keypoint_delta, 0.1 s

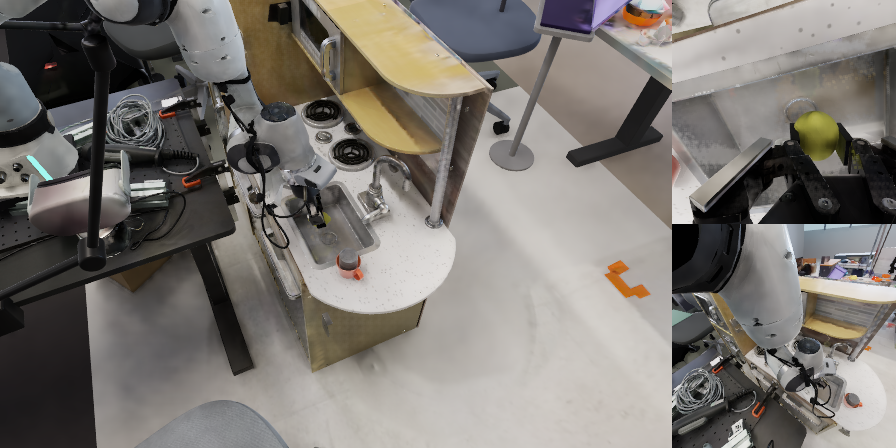R -42 940 772, 21 98 -2, -16 6 99, 35. Camera 945, 0 78 63, 100 0 0

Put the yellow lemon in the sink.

R517529500506500536516496466
